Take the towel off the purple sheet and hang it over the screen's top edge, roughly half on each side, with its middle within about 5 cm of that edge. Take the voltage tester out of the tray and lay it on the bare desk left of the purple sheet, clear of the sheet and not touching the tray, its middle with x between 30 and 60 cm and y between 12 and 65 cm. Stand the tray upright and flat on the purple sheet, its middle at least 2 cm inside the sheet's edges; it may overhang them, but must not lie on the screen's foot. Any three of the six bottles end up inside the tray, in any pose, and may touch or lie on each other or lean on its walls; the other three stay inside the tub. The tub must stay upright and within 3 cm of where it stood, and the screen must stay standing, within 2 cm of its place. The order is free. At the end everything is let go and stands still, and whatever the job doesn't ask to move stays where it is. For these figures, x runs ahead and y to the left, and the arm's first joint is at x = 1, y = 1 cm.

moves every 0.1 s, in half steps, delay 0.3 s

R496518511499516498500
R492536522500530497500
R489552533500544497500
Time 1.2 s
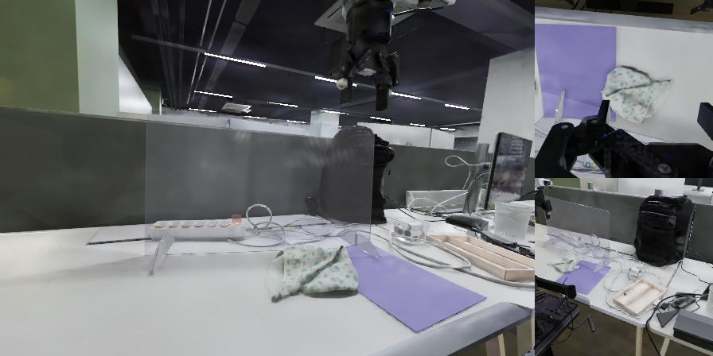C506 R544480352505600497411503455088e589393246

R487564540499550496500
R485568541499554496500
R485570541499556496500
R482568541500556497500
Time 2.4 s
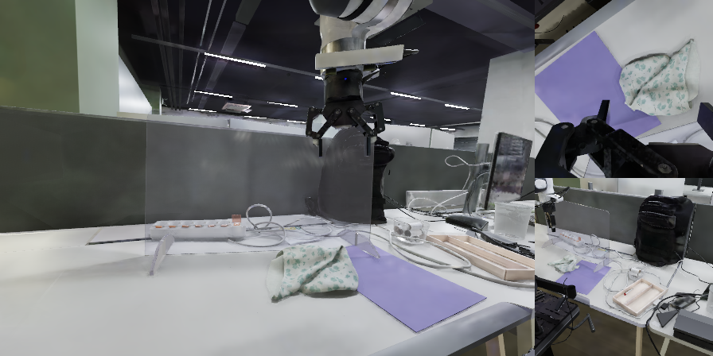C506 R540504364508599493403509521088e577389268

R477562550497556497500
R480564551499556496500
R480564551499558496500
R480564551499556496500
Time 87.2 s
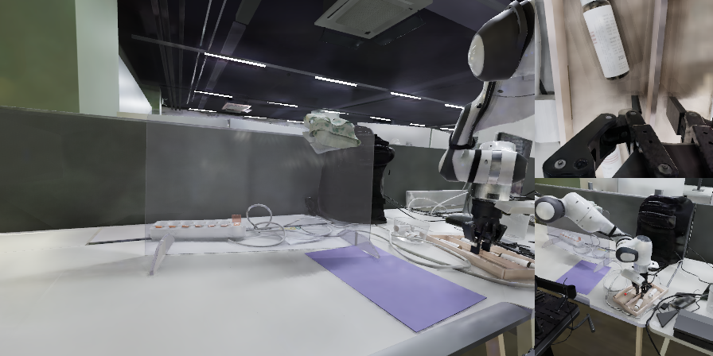C506 R677571423499600499401499489032e613447341

R500500497500500500489
R497500497500500500495
R497500497500500500495
R497500497500500500495
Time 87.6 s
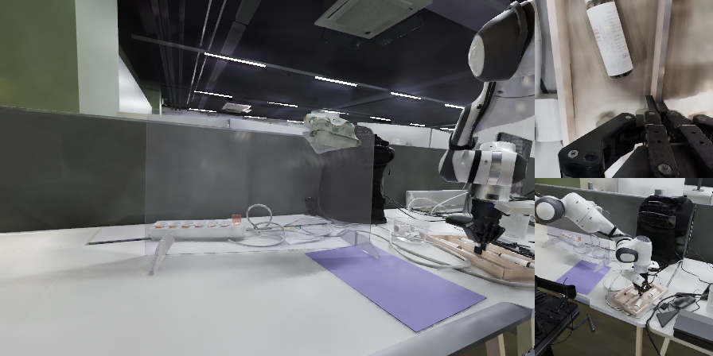C506 R677571423500600500401500490005e613447341

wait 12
R498498510500502500495
R495496522500506500495
R494496534500508500495
R496498545500510500495
R499498540499506498495
R503498529
R503498519
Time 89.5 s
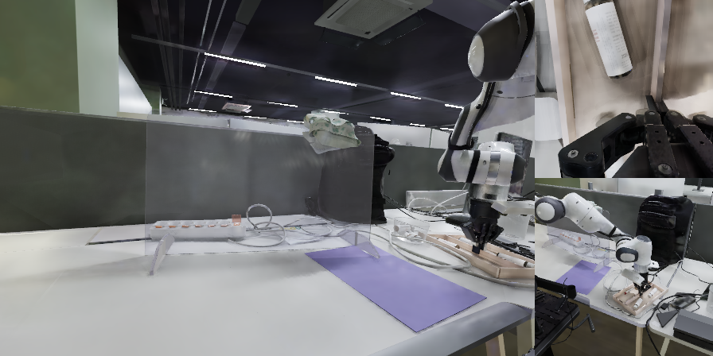C506 R676571425499600501400500493005e613447341

R503498513
R505480509
R509462508
R514446504
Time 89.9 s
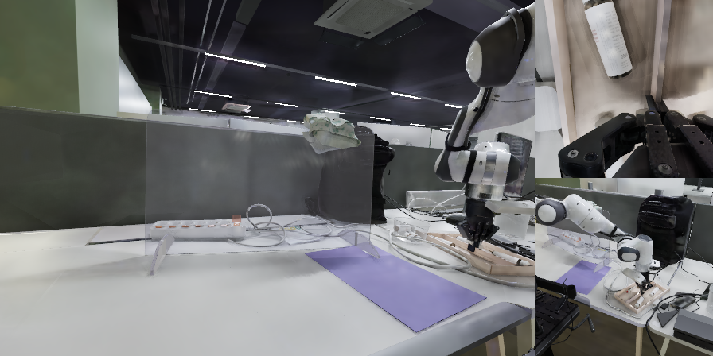C506 R676571428500600502400500495005e613449342

R518432503
R523418496
R528408493
R527388485
